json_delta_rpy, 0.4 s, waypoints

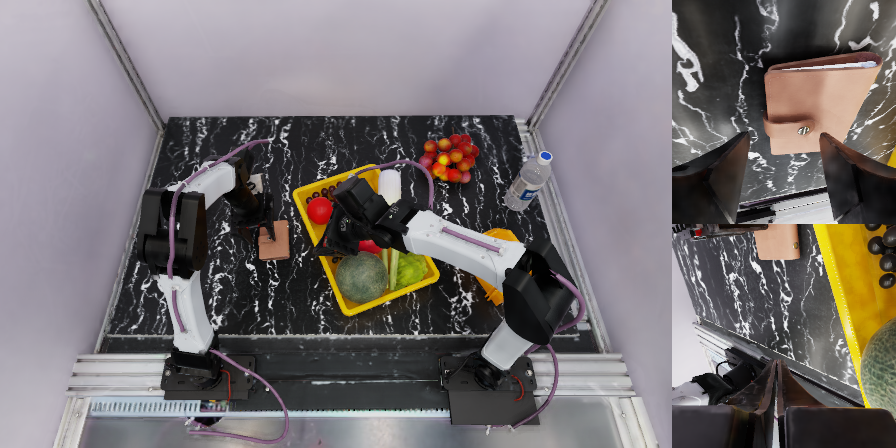R 236 61 157, 30 59 -75, -6 -77 -63, 0. L 334 220 31, 1 -20 -98, 8 -98 20, 57. Camera -172 14 963, 50 1 -86, 0 -100 -1

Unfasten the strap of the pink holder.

{"right": {"position": {"x": 0.1, "y": 0.1, "z": 0.1}}, "left": {"position": {"x": 3.9, "y": -3.8, "z": -9.0}, "rotation": {"roll": -0.4, "pitch": -0.6, "yaw": -0.4}, "grip": 0.64}}
